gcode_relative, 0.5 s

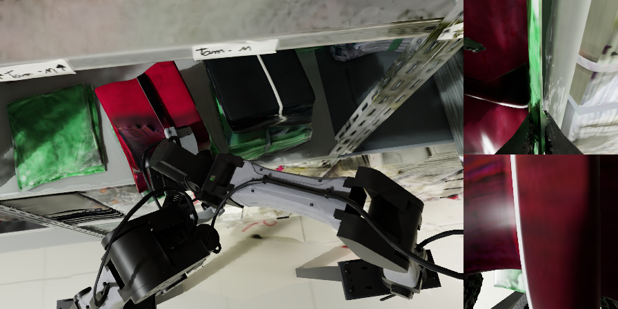R 281 135 73, 39 43 -82, 27 -90 -34, 94. L 258 145 12, 96 14 -24, -23 -7 -97, 9. Camera 54 33 824, 31 -4 -95, -13 -99 0

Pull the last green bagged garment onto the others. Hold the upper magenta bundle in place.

T1 G91 G1 X1.1 Y0.9 Z2.4 A-0.2 B0.5 C-0.1 S94.0
T2 G91 G1 X-25.0 Y-9.9 Z6.9 A0.0 B0.0 C0.0 S0.0
